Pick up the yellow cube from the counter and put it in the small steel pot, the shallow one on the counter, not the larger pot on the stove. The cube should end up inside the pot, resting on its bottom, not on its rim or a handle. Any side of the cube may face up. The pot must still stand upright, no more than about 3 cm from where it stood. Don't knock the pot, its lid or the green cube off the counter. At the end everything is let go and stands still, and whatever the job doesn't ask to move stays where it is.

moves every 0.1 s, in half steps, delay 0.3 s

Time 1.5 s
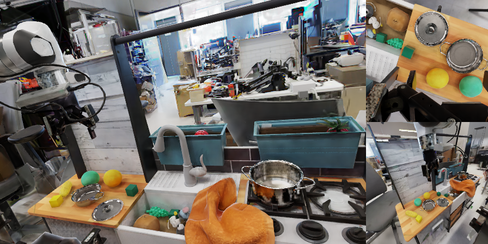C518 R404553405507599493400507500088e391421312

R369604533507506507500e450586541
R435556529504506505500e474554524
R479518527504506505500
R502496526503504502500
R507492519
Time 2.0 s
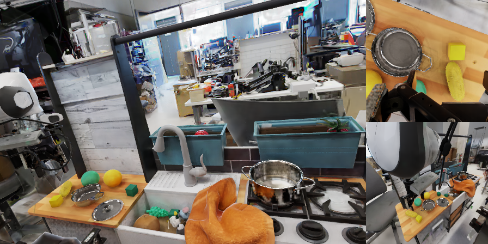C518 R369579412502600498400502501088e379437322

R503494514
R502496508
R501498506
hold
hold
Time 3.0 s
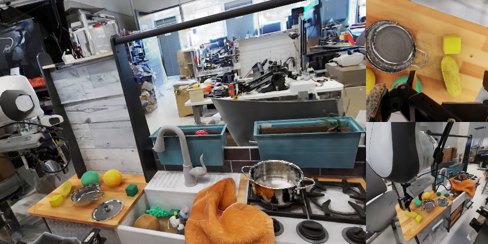C518 R368579415500600500400500503088e378441324

R472572474502494501480
R479572481503494499489
R486564488504494501500
R491552496504496501500
R492542504
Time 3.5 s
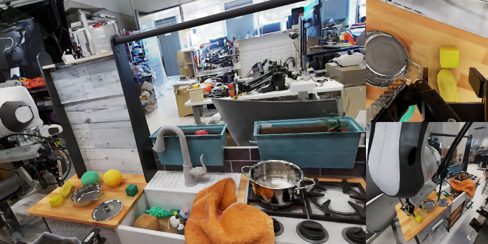C518 R366588411500600498400500501056e377445325

R493534507
R493528510
R493524510
R494516508
R493514510
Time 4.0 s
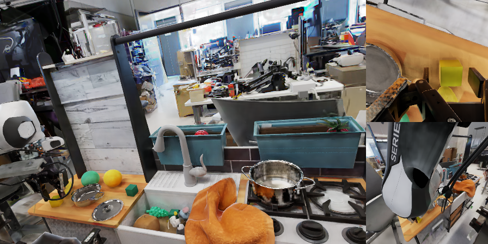C518 R365598409500600498400500501056e376451327

R494512513
R493512514
R494508508
R496504502
R494500501
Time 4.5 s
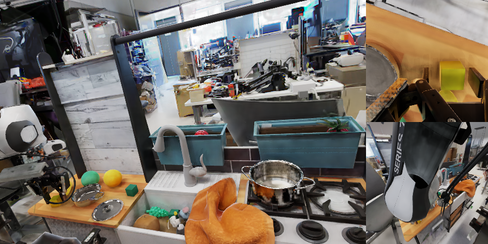C518 R365601409500600499400500500056e376454328

R496498502
R496498502
R496498502
R496498502
R496498499
R497498498
R498500496
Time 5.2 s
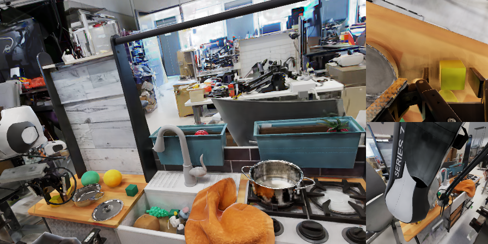C518 R365602410500600499400500500056e376455328

R499500494
R499500494
R501498496
hold
hold
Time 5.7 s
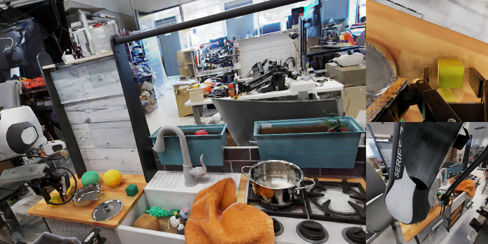C518 R364602410500600500400500499056e376455328

R501496498
R500496500
R500496500500500500460
R500496500500500500460
R500496500500500500460
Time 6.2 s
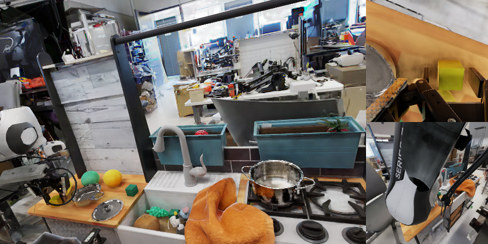C518 R364602410500600500400500499056e376455328

R501496498500500500460
R501496498498500499466
R501498498498500499470
R501498498498500499470
R501498498498500499470
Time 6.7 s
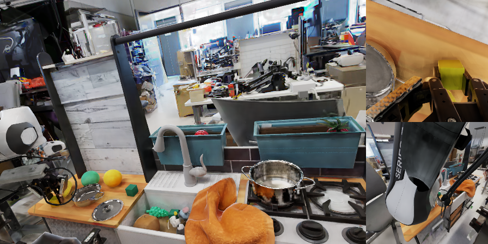C518 R364602410500600500400500499029e376455328

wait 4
R501472498
R501444498
R518416498
R536396497
R563410492
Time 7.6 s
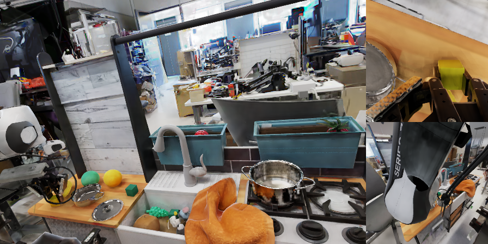C518 R364600410500600500400500498029e376453327

R584432489
R588458487
R587478489
R578490492
R565496496
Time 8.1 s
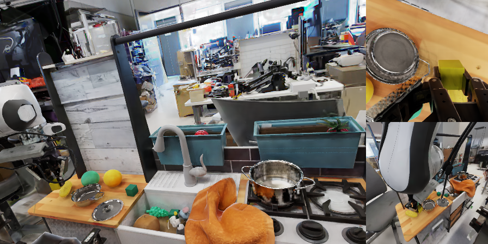C518 R372585411501600500400501500029e380442324

R553496500
R533498501
R525496502
R522496503
R522496503
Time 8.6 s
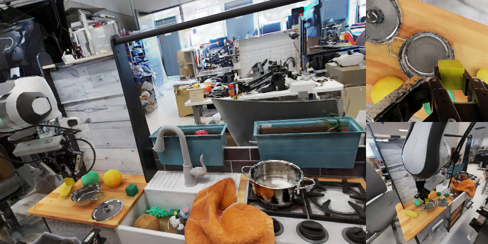C518 R387583410501600499400501500029e386439323

R524496504
R525496502
R524498504
R524498504
R519498503
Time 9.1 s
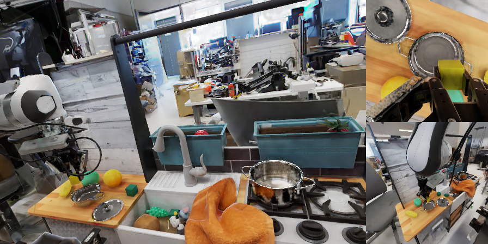C518 R391582410501600499400501500029e388439323

R512498503
R508498503
R505498503
R502498504
R502498504
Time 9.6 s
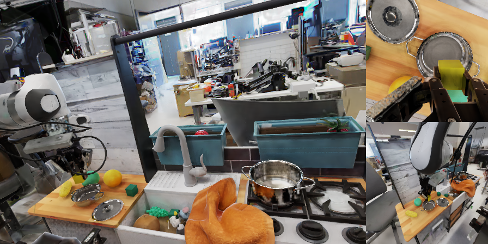C518 R393582410501600499400501500029e390438323

hold
hold
hold
hold
hold
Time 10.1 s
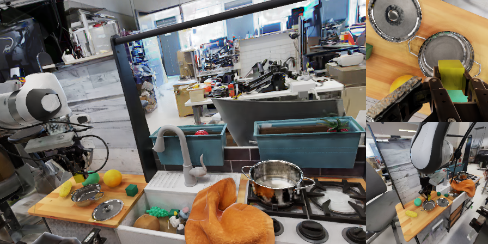C518 R394582410501600500400501498029e390438323

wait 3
R499530504
R498556506
R500558507
R499572512
R499574519
R500572522
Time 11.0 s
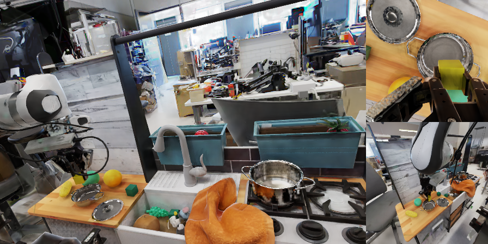C518 R394584409501600499400500498029e390439323

R499558523
R500552522
R500546522
R500542522
R501540520
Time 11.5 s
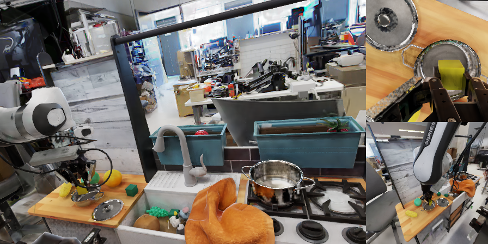C518 R394593408500600497400500498029e390446326

R499536519
R500536517
R500536517
R500530514
R501524510
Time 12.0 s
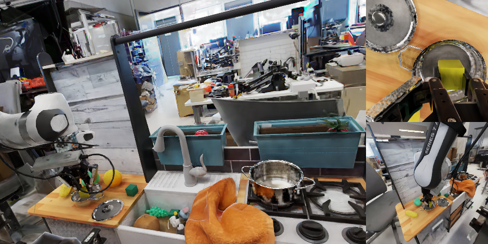C518 R393597409500600498400500498029e390450327

R501520510
R499516512
R501516510
R501516510
R501516510
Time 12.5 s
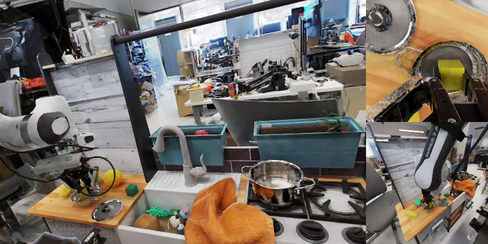C518 R393599409500600498400500498029e390451328

R501516510
R501516510
R500514507
R500508507
R501502506
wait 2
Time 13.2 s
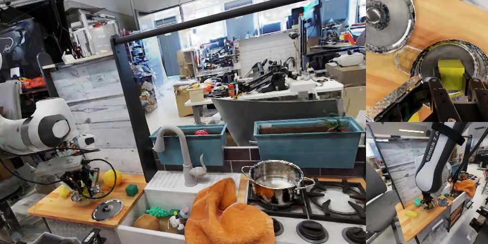C518 R393601410500600499400500498029e390453328

hold
hold
R501500496
R499500494
R501500496
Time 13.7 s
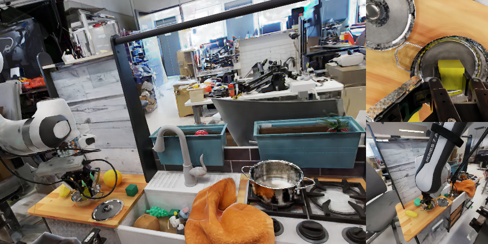C518 R394601411500600500400500498029e391453328

R501500496
R501500496
R501500496499500502514
R501500496499500502514
R501498496499500502514
R498498496499500502509
R496498495
R495498497
R497498498
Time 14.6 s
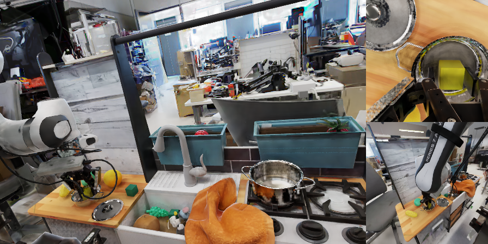C518 R394601411500600500400500499043e391453328

hold
hold
hold
hold
R500462500
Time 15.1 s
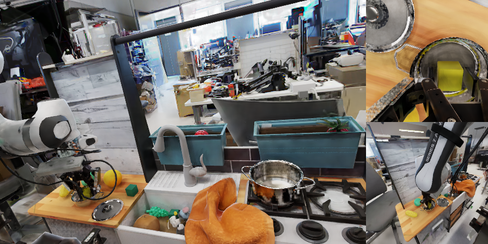C518 R394601410500600500400500499044e391452328

R500428500
R499384497
R499352494
R499350487498500499540
R500362483498500499540
R500408478498500499540
R499452480498500499533
R498486482498500499524
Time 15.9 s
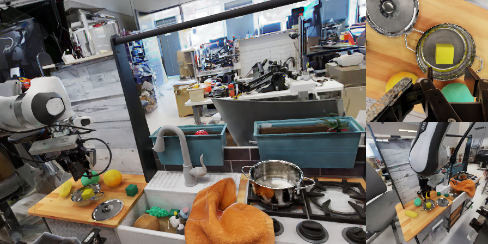C518 R394582413500600500400500499051e391441324

R499502487500500500515
R500504493500500500506
hold
hold
R501498503
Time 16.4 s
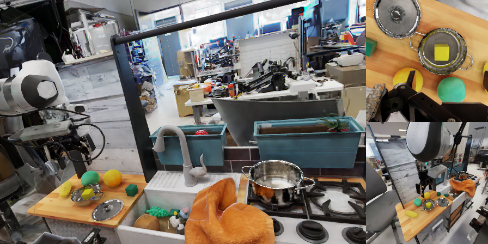C518 R394573410500600499400500499088e391433320

R501498503
R501498503
hold
hold
hold
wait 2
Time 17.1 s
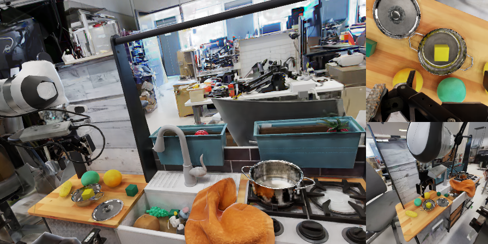C518 R393573410499600500400499499088e391433320

hold
hold
hold
hold
hold
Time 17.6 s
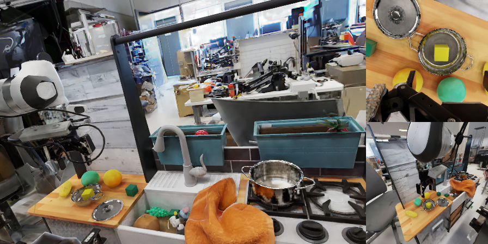C518 R393573410499600500400499499088e391433320

hold
hold
hold
hold
hold
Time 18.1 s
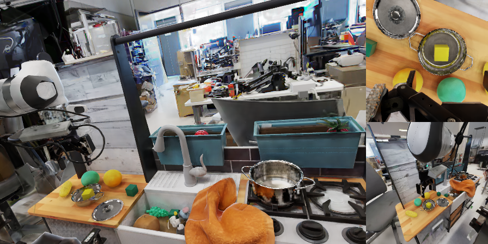C518 R393573410499600500400499499088e391433320

hold
